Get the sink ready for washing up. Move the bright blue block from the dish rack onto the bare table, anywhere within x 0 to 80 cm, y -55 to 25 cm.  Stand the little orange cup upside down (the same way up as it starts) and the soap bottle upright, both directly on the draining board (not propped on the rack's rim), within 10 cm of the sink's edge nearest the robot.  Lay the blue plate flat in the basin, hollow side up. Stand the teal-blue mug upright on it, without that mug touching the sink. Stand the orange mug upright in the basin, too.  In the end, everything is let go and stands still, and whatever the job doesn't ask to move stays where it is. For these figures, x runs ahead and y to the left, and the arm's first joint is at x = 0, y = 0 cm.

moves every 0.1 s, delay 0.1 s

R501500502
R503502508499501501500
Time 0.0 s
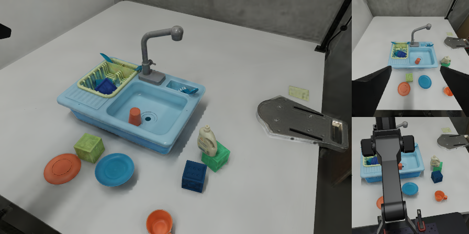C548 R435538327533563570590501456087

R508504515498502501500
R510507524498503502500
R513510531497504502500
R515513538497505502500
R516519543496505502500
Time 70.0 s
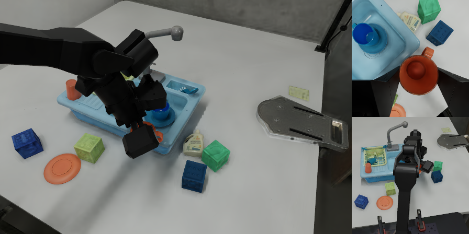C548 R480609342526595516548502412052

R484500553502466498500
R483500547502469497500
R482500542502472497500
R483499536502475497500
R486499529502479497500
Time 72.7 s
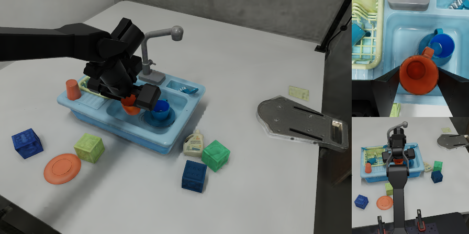C548 R469616370513593534592502461052

R499505500
R500504500
R501504501
R500505500
R500505500
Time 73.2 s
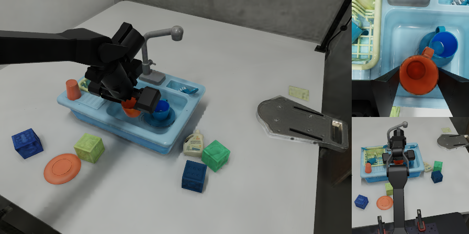C548 R469618370513593534592502461052

R500505500
R500503500
R500503500
R500505500
R500505500
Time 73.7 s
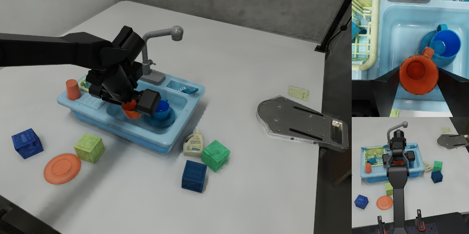C548 R469620370513593535592502461052

R500505500
R500505500
R500505500
R500505500
R500505500
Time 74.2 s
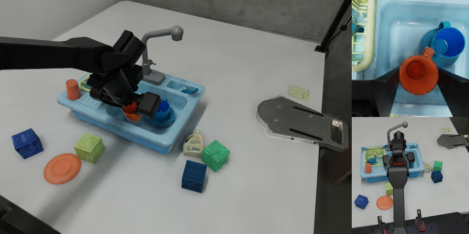C548 R469623370513593535592502461052

R500505500
R500505500
R500504500
R500505499
R500505500
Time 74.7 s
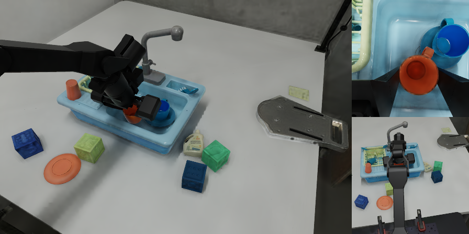C548 R469625370513593535592502461052

R499505500
R499505500
R500505500
R500505500
R500504500
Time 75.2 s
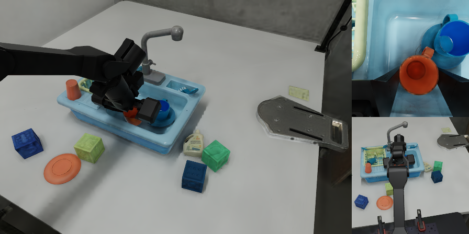C548 R469627370513593534592502461052

R500505500
R500504501
R500506500
R500504500
R500500500
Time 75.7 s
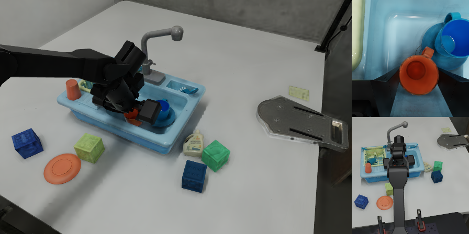C548 R469629371513593535592502461052

R500500500
R499502500
hold
hold
R500501500500500500514
R500501500500500500514
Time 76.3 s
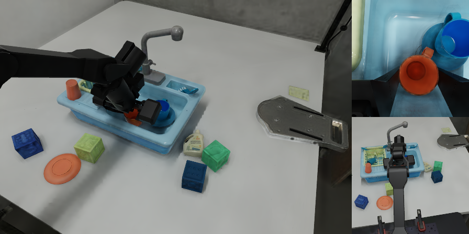C548 R469629371513593535592502461056

R500501499500500500509
R499500500
hold
hold
hold
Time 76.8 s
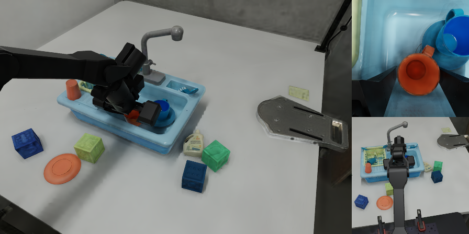C548 R469629370513593535592502461065

R498478496
R495456492
R492454484
R488465480
R486472477
R487472477
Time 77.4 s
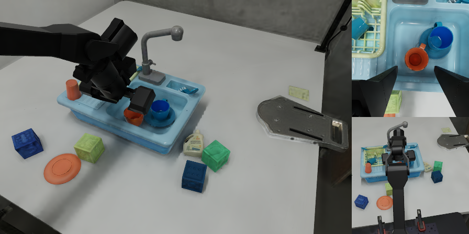C548 R465611363513593535592502461065

R487470478
R486471478
R492483487
R497495496
hold
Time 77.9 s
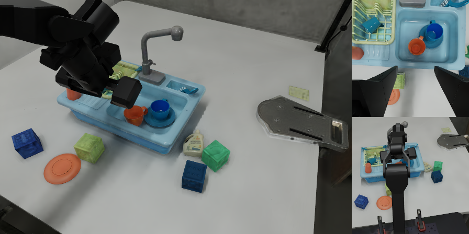C548 R460599356513593535592502461065

hold
hold
R513503499502501500500
R546510496507502499500
R587517488514503497500
R614520472518504494500
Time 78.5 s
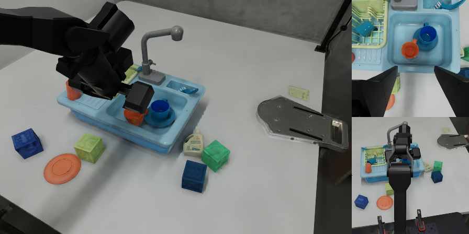C548 R477603354515589544591504459065

R617520457519503490500
R600516450515503488500
R564511462509502491500
R526503484504500496500
R503501499
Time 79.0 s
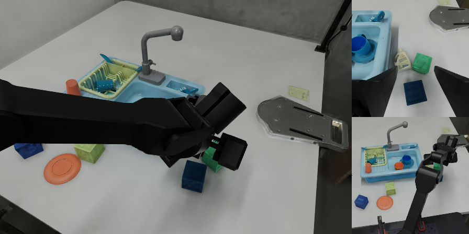C548 R518611335529574560589502455065

R498500502
hold
hold
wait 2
R500478500
R499455499
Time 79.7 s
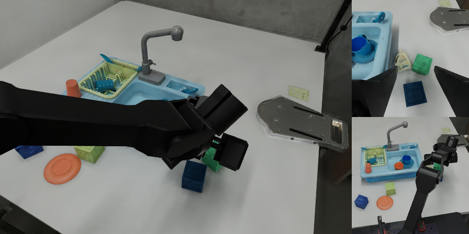C548 R517609336528574561590503456065

R496451507
R493462515
R493484512
R497495504
hold
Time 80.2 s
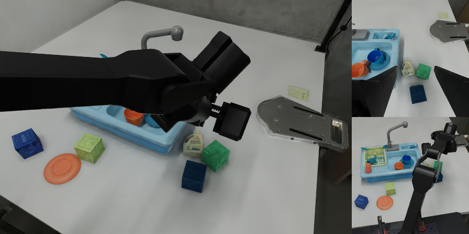C548 R515593340528574561590502456065

hold
hold
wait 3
R500501501500502501500
R500505502499506502500
R498511505497510504500
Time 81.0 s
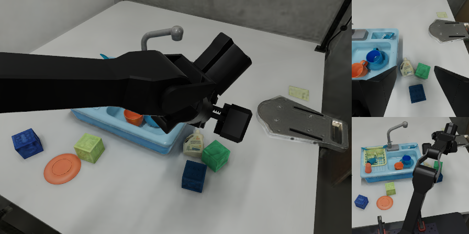C548 R516593340529574560589502454065

R496516506496515505500
R495519507496519506500
R494522507496523506500
R493522507496526505500
R492520506496527503500
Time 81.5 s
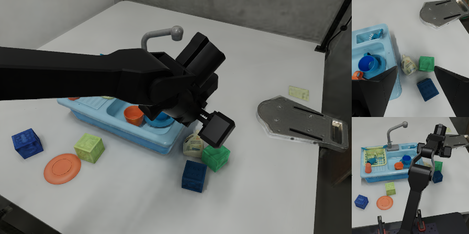C548 R513603344540582542567505426065

R492519505497527501500
R491515505499526499500
R491513504500524498500
R492510503501521497500
R493507503501518497500
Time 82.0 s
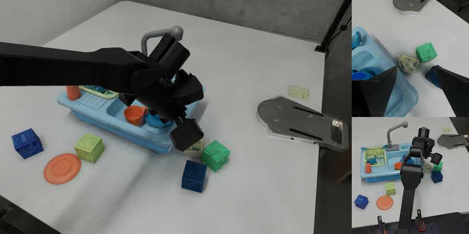C548 R508611346554582519531501405065

R495505501501514497500
R497502501501508497500
R499501500500504499500
hold
hold
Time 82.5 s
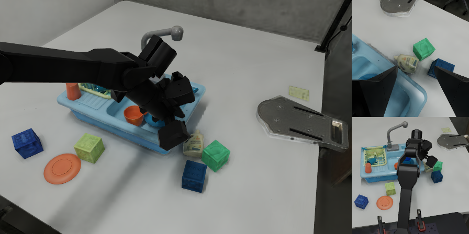C548 R506613346559580511518500402065

hold
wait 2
R500500500502501501500
R502503500506503503500
R504507500510507506500
R506510501515510510500
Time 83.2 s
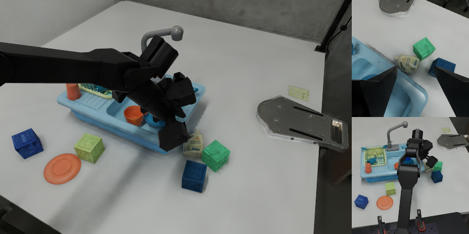C548 R507613346557581514513508401065

R508512501519514513500
R508512501522516515500
R508513500523518518500
R508512500524518519500
R508510500524519520500
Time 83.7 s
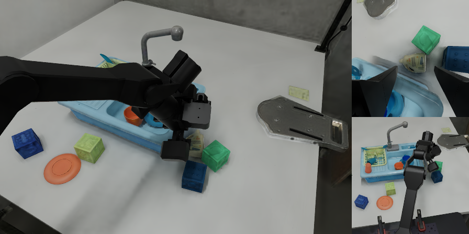C548 R511620346540586530477541412065

R508508498522519520500
R507506498520518520500
R506504498517515519500
R504503498514512516500
R503501498510509512500
